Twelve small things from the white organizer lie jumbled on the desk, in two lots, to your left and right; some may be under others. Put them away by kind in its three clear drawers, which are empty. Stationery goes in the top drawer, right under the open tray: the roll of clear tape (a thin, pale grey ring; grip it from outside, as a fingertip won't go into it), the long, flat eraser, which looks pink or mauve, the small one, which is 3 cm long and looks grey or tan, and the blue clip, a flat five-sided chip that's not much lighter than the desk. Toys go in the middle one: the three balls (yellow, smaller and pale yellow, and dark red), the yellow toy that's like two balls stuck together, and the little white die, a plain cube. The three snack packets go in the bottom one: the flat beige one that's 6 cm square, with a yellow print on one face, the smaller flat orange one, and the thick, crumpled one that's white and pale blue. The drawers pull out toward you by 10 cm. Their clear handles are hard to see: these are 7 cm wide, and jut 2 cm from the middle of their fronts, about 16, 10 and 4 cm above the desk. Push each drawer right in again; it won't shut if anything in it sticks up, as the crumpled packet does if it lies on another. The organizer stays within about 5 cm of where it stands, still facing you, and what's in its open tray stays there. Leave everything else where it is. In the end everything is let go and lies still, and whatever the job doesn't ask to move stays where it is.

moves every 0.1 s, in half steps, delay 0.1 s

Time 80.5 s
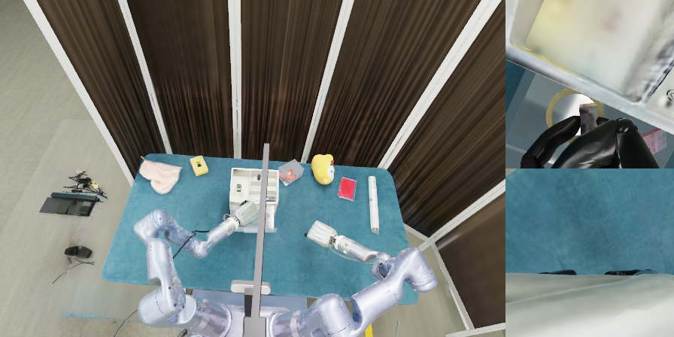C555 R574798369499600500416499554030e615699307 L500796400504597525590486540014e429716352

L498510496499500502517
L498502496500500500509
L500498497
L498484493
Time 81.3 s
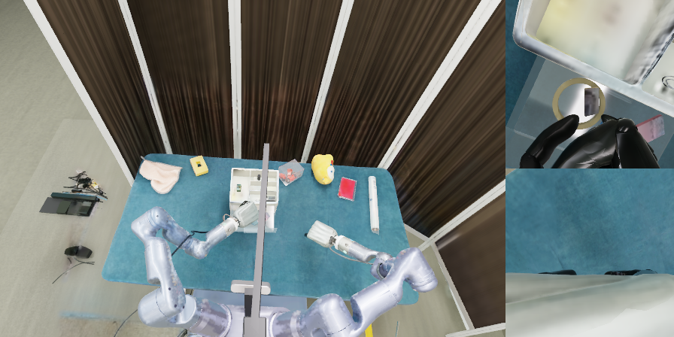C555 R574798369499600500416499554030e615699307 L500791397503597525591487539023e428712352

L504454443522516508530
L503472422529522512540
L504482412535526514532
L510506411535528514529
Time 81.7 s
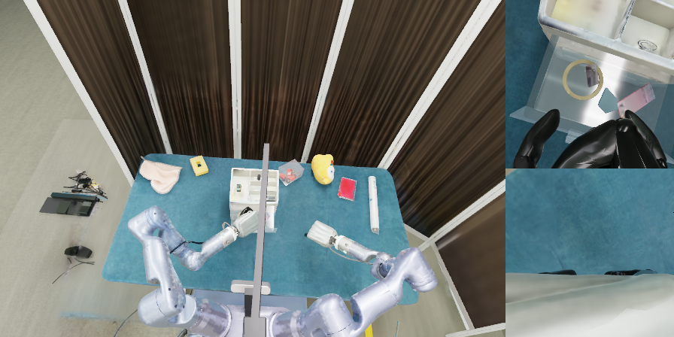C555 R574798369499600500416499554030e615699307 L501781384500590544596489524069e427712352

L512518424535528514518
L514542449532526514509
L517556470529526512500
L513550490522518508500
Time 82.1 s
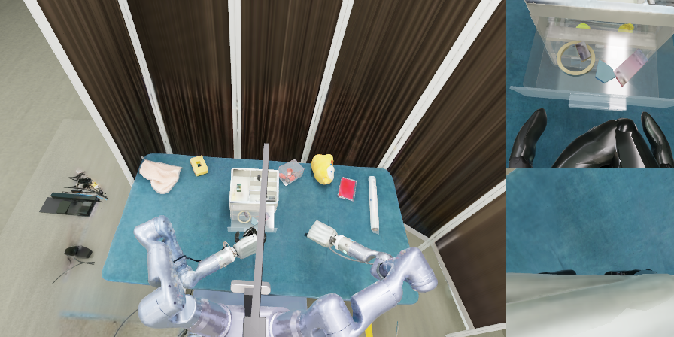C555 R574798369499600500416499554030e615699307 L503786372502576565600496502090e429724350

L510540501513512506500
L504520501507506504500
L501508496
L501502496
